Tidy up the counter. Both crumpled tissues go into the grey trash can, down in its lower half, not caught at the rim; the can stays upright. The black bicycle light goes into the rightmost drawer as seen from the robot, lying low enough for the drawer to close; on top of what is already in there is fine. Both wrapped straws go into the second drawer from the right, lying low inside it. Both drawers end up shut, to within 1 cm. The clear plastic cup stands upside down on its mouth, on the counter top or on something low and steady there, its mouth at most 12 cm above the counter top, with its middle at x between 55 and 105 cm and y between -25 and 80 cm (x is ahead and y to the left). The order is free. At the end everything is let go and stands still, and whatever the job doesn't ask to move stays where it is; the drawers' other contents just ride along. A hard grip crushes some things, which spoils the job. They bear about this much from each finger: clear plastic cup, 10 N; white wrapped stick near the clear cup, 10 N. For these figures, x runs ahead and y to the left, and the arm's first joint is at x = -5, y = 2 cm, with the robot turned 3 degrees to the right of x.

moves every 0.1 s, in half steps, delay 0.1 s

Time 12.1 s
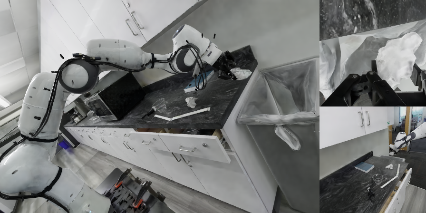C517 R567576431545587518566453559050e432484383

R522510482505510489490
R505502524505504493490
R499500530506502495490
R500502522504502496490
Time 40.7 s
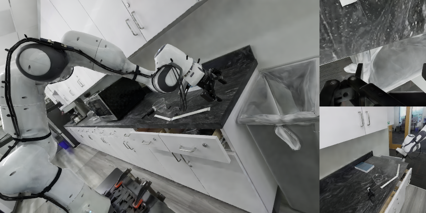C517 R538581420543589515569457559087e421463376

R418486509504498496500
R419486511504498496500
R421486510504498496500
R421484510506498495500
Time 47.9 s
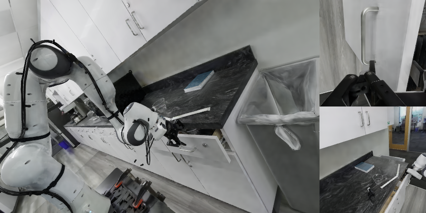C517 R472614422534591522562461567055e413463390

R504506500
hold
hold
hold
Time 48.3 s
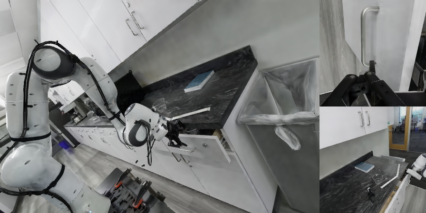C517 R473616423534591522563460567055e414464391

R498496500
R498496500
R498496500
R498496498
R498496498
R498496498
R498496498
R489496489498500502500
R480494480
R468494467495500507500
R457492456493500511500
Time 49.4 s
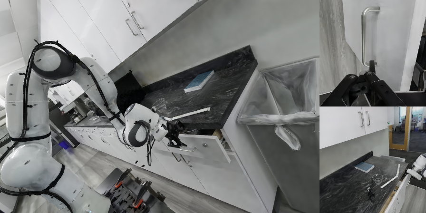C517 R472616422534591522563460567055e414464390

R444494442490500517500
R430496429486500522500
R423496420483498526500
R419496416483498528500
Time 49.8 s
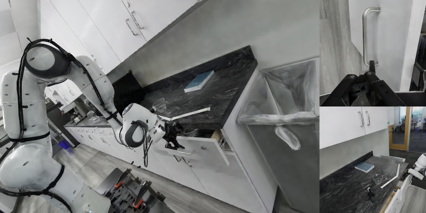C517 R468615418530593520565465567055e413461387

R417496414481498528500
R417496414481498528500
R434496431484496522500
R439496436486496522500
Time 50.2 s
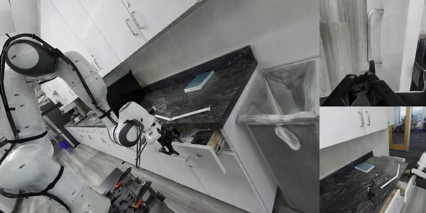C517 R460614410520597514569476569055e410456381

R443496440488496519500
R446496443488496519500
R455496453490496515500
R457496454489494513500
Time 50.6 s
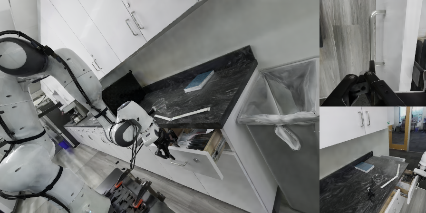C517 R455614405513599510570483569055e409453376

R461496458489494511500
R464496460489494511500
R464496460489496511500
R464496462491496513500
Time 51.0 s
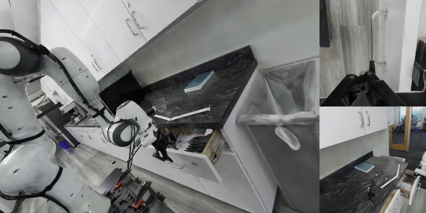C517 R452614402510599508571487570055e408451374

R464496462491496513500
R466496461491494511500
R468496465493494509500
R473496469493494507500
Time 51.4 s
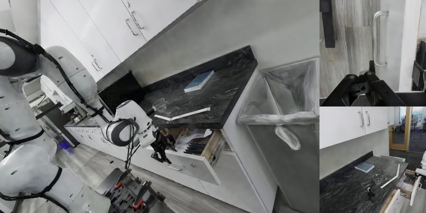C517 R450613400507600507571490570055e407450372

R477498472493494507500
R479498476493494507500
R479498476495494507500
R482498478495494507500
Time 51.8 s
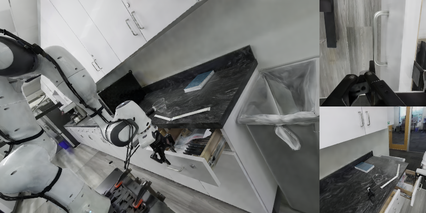C517 R449613399506600506571492570055e406450372

R482498480494496505500
R486498483
R493498491
R498500496
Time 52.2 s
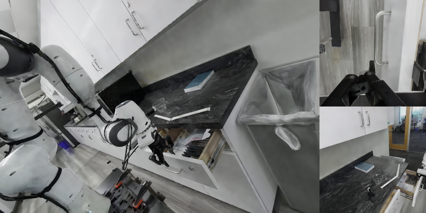C517 R447613396503600504570495571055e405449371

hold
R504500504
R504500504
R504500504
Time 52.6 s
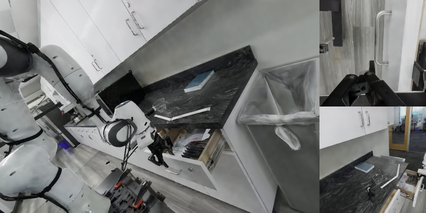C517 R446613396503600503570495572055e405449370

R504500504
R504500504
R504500504
R504500504
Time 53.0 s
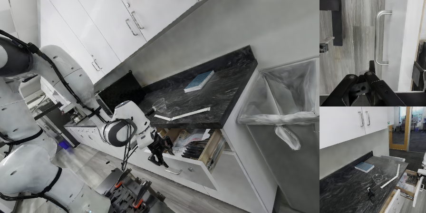C517 R446613396503600503569496572055e405448371

R504500504
R511470511
R516442516
R516404537502498500500
R511376551500494500500
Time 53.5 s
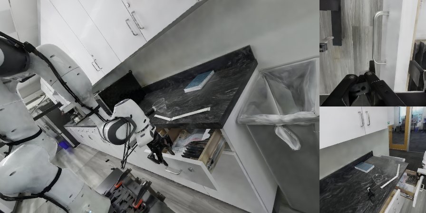C517 R447610397503600503569495572055e401447369

R504366572500488500500
R495366585498482498500
R486374596498478498500
R485380602500478500500
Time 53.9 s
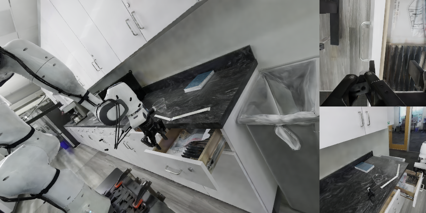C517 R447592408504600503565495576055e385439366

R483386606500478502500
R484388610500478502500
R484400612500476502500
R484410614502476504500
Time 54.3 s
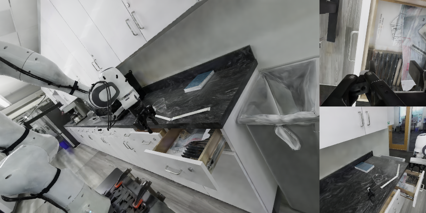C517 R445576422504600502556496583055e371436366

R484434610502476504500
R483454608503476506500
R485476602501476506500
R486492598501476508500
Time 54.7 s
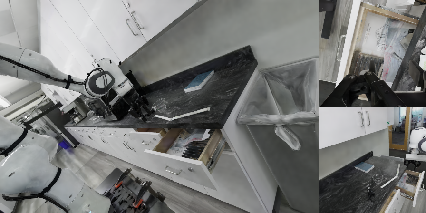C517 R443565437505600502546495589055e367436366

R490504598501474508500
R492510597501474508500
R494512599499474506500
R493510601499476506500
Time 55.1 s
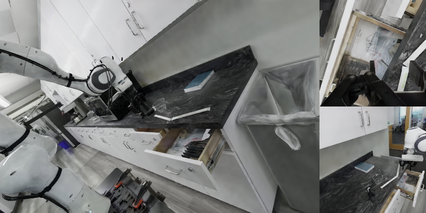C517 R440563448505600503536496593055e371436369

R493510603499476506500
R491508604501478506500
R491508604501478506500
R491508602501480506500
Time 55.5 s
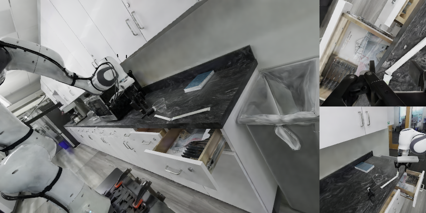C517 R439563459504600502523497597055e378438373

R491508602499480508500
R491508604499480508500
R491510606499478506500
R489510606501478506500
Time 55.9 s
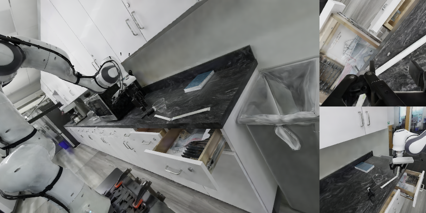C517 R437563471504600502512498599055e384441377

R489510606501478506500
R489510604501478508500
R491508604499478508500
R491508604499478508500
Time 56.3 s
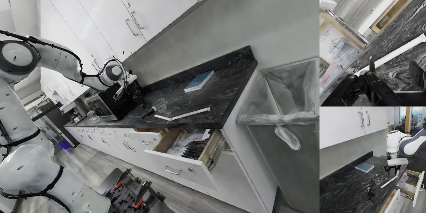C517 R436563482504600501502498600055e390445383

R491508606501476506500
R489510606501476506500
R489510604501476506500
R491510604501476508500
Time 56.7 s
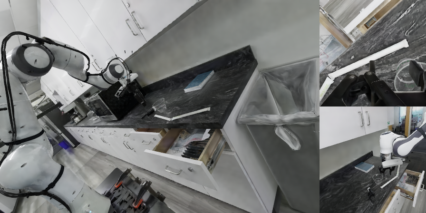C517 R434563494504600501491499600055e395450390

R491510604501476508500
R493510603499476508500
R493512603499476506500
R493512603501478506500
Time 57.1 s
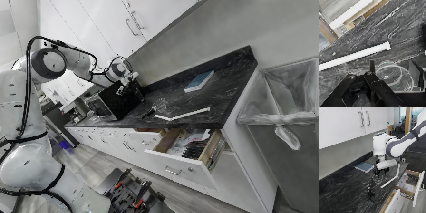C517 R432563506503600500479500598055e398456397

R493512603501478506500
R495512603501478506500
R498512579501484506500
R500514574501484506500
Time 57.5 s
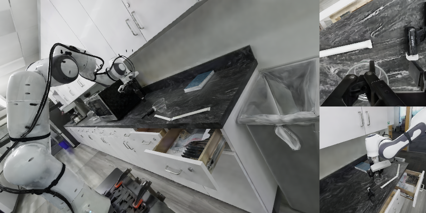C517 R430563517503600500468501595055e400463404

R503514568501486506500
R503512566501486506500
R504512554501490506500
R503514548501492506500
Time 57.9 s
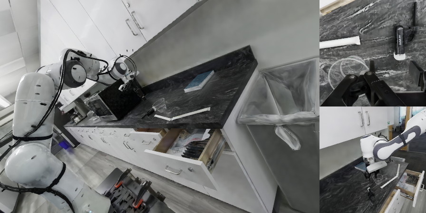C517 R429563525502600500462501592055e401469410

R505514544500492504500
R504512542500492504500
R504512540500492504500
R504512538500494504500
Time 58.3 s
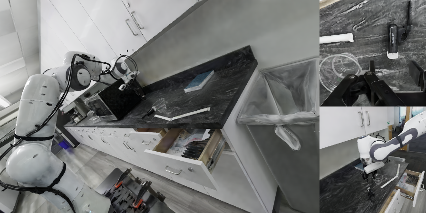C517 R428563529502600500458501591055e400474414

R504512536500494504500
R504512536500494504500
R505512530500496504500
R507514523
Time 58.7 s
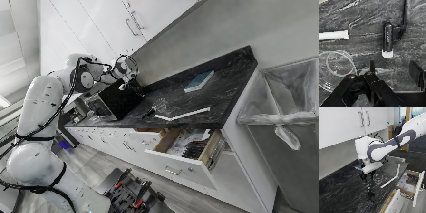C517 R428563532502600500456501590055e400477416

R508514517
R509514513
R507512511
R507512509
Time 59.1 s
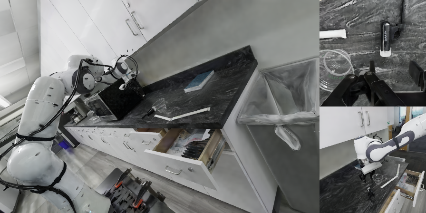C517 R428563533502600500455501590055e400479418

R505510510
R503508508
R501504506
R498500504
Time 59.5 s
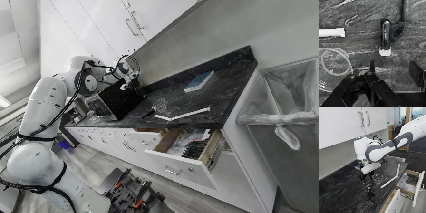C517 R429565534501600500455501589055e400481419

R496496500
R496496498
R498496498
R498498496
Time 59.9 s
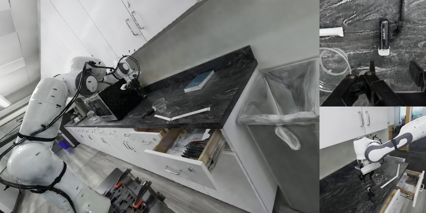C517 R429565535500600500455500589055e400482419

R498498496
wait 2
R500498496
R500498496
R502520496500498500491
R502542498500496500491
R504562498500496500493
R506578503502496500500
R511584507
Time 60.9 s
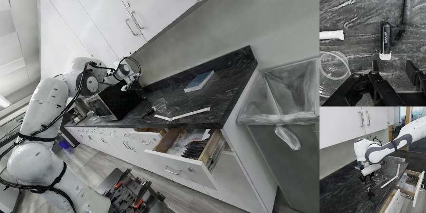C517 R428569534499600498454501589046e400483419

R511586509504496500500
R511582509504496498500
R511574511504496498500
R509558511506498497500
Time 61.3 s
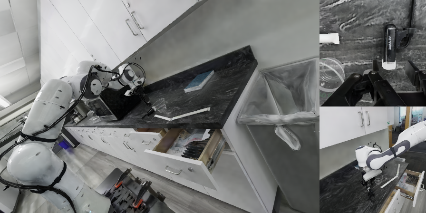C517 R428581533498600497453501588046e402487421

R509548513506498497500
R507540511506498495500
R507536511506498495500
R507532511504498496500
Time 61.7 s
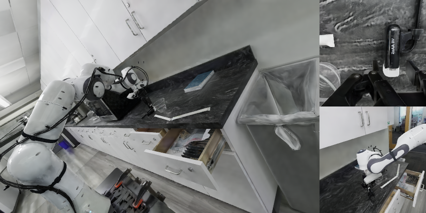C517 R428587533498600498453501588046e403490421

R507532509
R507530511504498496500
R507530513506498495500
R507530513506498495500
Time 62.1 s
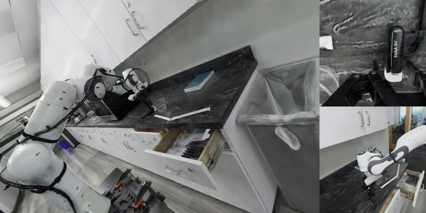C517 R428590533498600498453501588046e403491422

R507526513506500495500
R507522511504500496500
R507516511504498496500
R507512513504498496500
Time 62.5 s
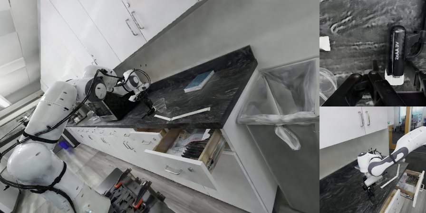C517 R428592533498600498453501588046e403492422

R507510513506498495500
R507510513506500495500
R505510512
R503508506
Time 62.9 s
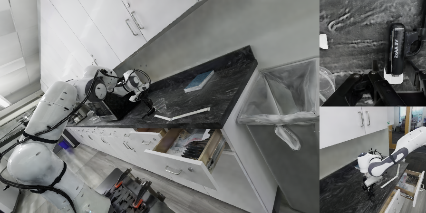C517 R429593534499600499452500588046e403493422

R500504504
R500502502
R502498500
R502498498
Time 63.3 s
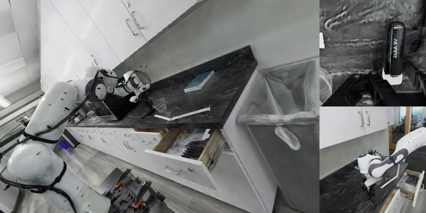C517 R429594535500600500452500588046e403493423

hold
R500498498500500500460
R500498498498500500460
R500498498498500500460
R500498498498500500467
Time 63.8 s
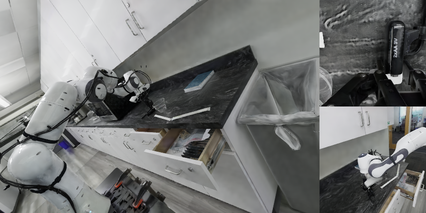C517 R429594535500600500452500588030e403493423

R500498498498500500475
R500498498498500500475
R500498498498500500475
hold
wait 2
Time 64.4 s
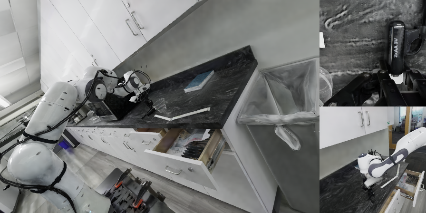C517 R429594535500600500452500588026e403493423

hold
hold
hold
R498476502
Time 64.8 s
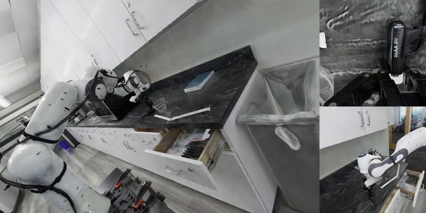C517 R429594534500600499452500588026e403493423

R500454502
R500432498
R499416490
R498412478
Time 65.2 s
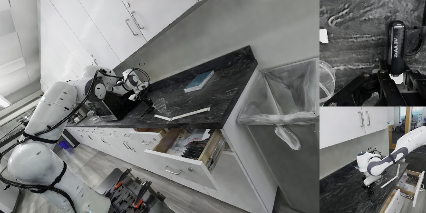C517 R430589535501600499452501588026e402492422

R498412466
R497418452
R498424440
R495428434499500506490
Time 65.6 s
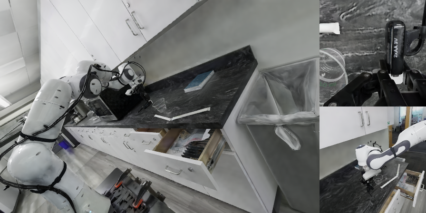C517 R432577534502600500453501588026e402485420

R495428430499498506490
R490448441499498506490
R485468453499498506490
R482486466499496506490
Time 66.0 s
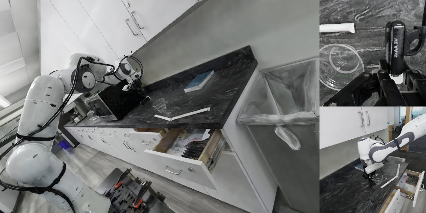C517 R434567529502600500453501588026e402477415

R481498474501496506490
R482500478501498506490
R484498480501498506490
R488496485
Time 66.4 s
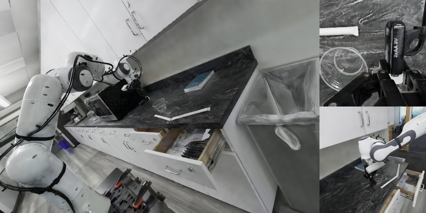C517 R432566527501600499453502588026e402475413

R491498489
R493504495
R496506498
R496506502
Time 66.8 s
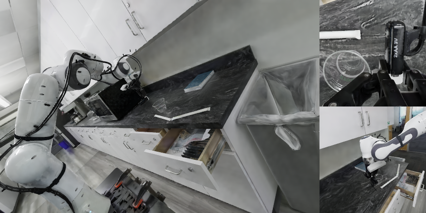C517 R431566525500600499452501588026e403472411

R498504504
R500500504
R502500504
R502498504
R502498504
R502500504
R502500504
R502500504
R502500504
R502500504
hold
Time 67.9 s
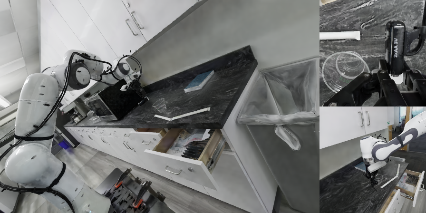C517 R431566525500600500452500588026e403472411

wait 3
R504504477500508500490
R509504455500516500490
R515504432500524500490
R517500412500530500490
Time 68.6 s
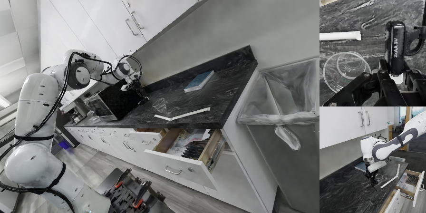C517 R432567523499600500455500589026e403471410

R514494402500532498490
R511490396500532496490
R507490393498532496490
R505492391498532496490
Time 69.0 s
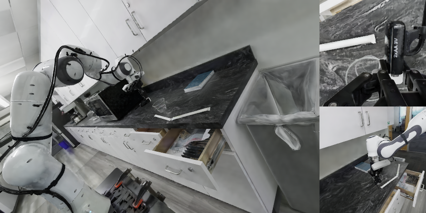C517 R436567514498600501467499594026e404465403

R505494391498532496490
R507494393499532494490
R507494393499532494490
R507494393499532494490
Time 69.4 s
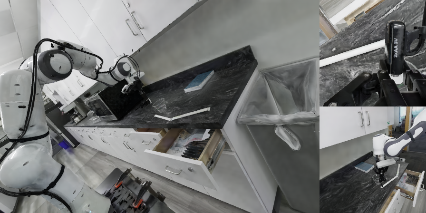C517 R438567502498600500481499598026e402458396

R507494393500534496490
R507494393500534496490
R507494395500534496490
R507494395500532496490
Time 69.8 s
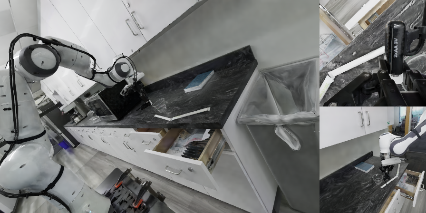C517 R441567490498600500495499600026e399452389

R505496397499532494490
R505496397497532494490
R505500397497534494490
R505502399500534496490
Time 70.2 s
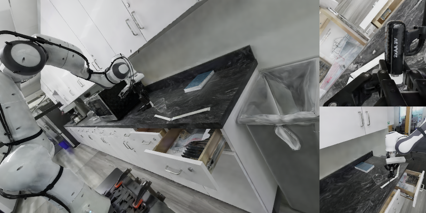C517 R443567478498600500509500600026e394447383

R506506401500534496490
R506510401500534496490
R506516403500534496490
R504520405500534496490
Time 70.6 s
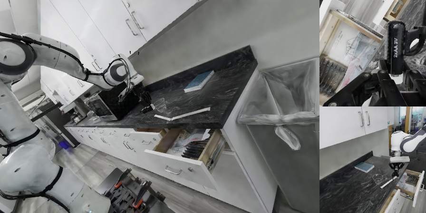C517 R446568466498600500524501597026e391444379

R504526407500532496490
R503530411500532496490
R503534413500532496490
R501536415500534496490
